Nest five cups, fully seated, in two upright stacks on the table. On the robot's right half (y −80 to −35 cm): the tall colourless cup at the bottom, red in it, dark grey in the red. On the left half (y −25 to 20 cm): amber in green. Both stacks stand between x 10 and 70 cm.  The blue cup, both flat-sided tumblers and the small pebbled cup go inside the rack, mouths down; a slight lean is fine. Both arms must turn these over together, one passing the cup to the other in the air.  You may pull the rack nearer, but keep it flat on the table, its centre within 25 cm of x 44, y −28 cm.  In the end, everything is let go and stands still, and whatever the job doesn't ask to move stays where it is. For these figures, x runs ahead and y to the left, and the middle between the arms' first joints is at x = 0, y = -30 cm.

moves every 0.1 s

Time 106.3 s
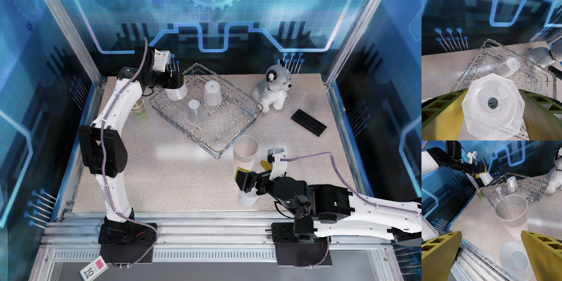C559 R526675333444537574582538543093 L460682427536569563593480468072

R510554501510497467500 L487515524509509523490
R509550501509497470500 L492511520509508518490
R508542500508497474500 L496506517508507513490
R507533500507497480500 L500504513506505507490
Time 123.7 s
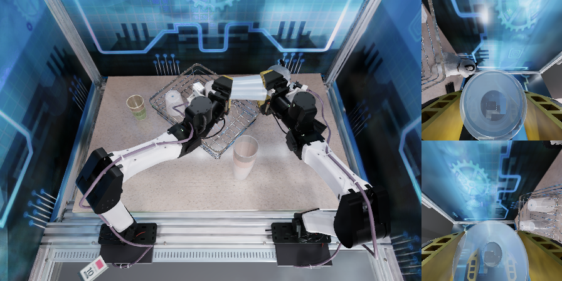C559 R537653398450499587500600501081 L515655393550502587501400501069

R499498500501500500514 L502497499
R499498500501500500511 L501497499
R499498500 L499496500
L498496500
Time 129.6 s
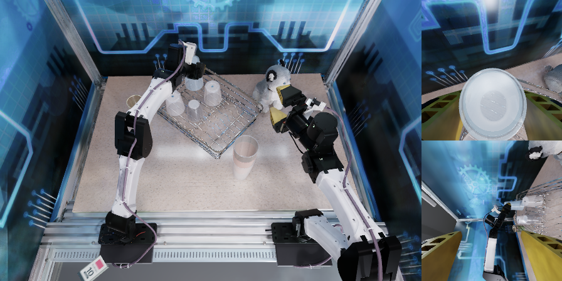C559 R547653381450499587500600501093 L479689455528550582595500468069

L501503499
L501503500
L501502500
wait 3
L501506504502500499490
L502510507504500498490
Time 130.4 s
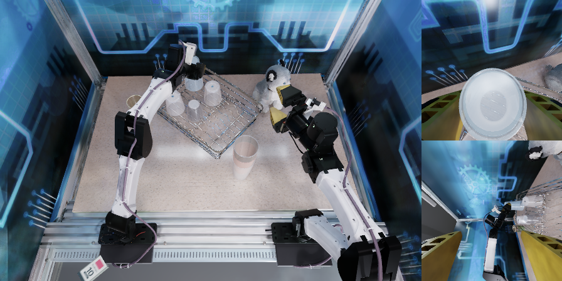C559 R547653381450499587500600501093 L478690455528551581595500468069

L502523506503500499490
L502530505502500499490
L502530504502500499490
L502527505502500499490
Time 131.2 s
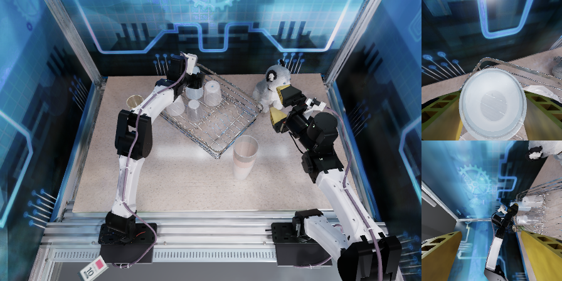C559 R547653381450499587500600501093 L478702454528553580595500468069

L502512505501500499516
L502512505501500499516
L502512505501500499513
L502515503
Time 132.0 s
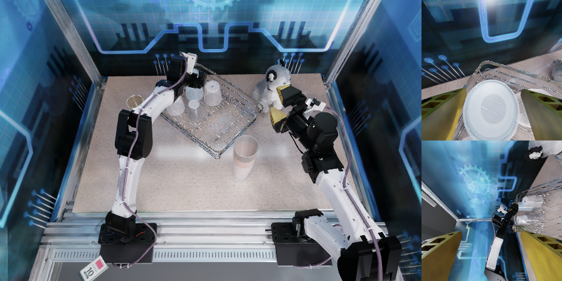C559 R547653381450499587500600501093 L479701455528550582595500468084

L499472495496500501508
L499449498500500500508
L497454491501500500505
L494466483
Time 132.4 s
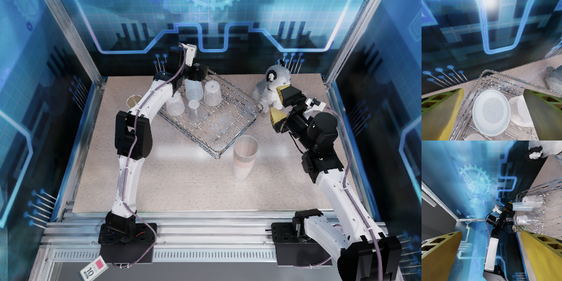C559 R547653381450499587500600501093 L479691455528549583595500468092

L494483482497500501500
L495483485
L497478490
L497477490
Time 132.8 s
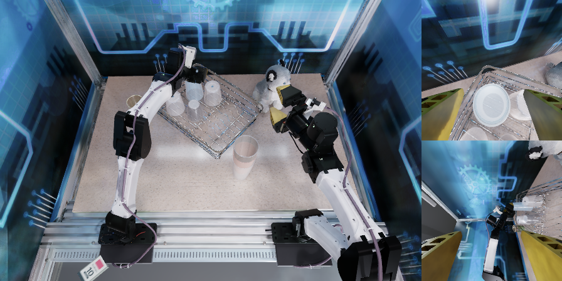C559 R547653381450499587500600501093 L478692454528551581595500468092

L497477491
L497477491
L498479493
L498485495
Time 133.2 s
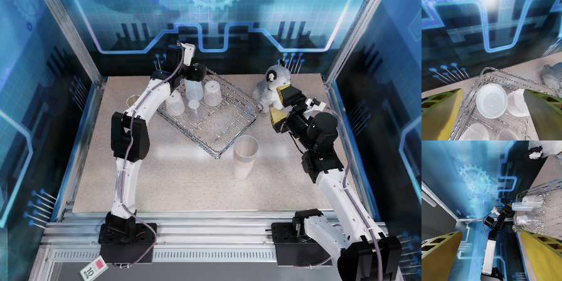C559 R547653381450499587500600501093 L477686452528550582595500468092

L499496498
L500505500
L500507500
L500506501
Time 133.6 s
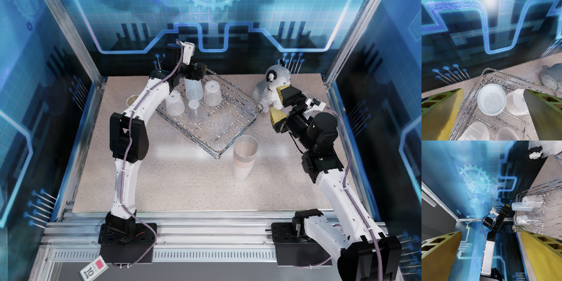C559 R547653381450499587500600501093 L477685451528550582595500468092

L500505501
L501505501
L501505501
L501505501
L500505502
L500505501
L500505501
L501504501
L501503501
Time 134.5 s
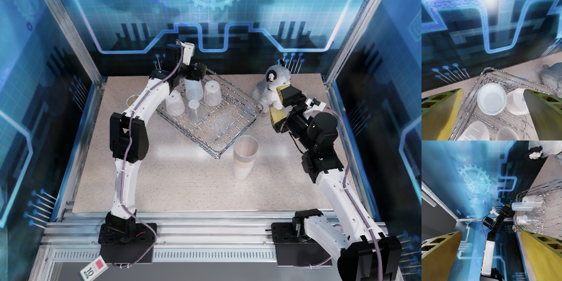C559 R547653381450499587500600501093 L477686451528551581595500468092

L501502502
L500502502
L500502502
L501502502
L501502501
L501502501
L500502502
L501502502
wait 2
L500495501
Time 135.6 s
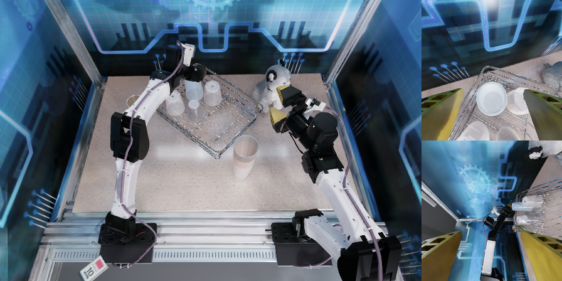C559 R547653381450499587500600501093 L477688451528552581595500468092

L500494500
L500494500
L500494500
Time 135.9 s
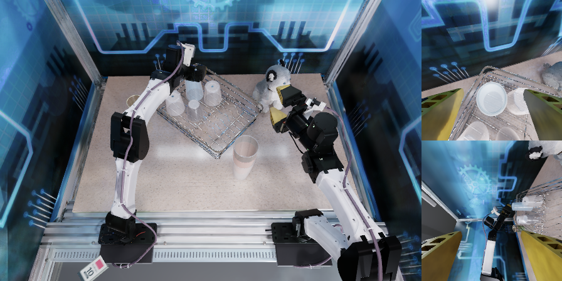C559 R547653381450499587500600501093 L477688451528552581595500468092

done
